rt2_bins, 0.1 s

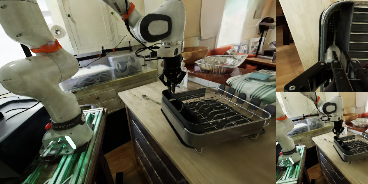R 479 46 197, 0 1 -100, 100 9 0, 14. Camera 288 -452 452, 5 90 -43, 99 -11 -11

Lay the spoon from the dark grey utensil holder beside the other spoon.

0 128 132 123 127 128 127 214
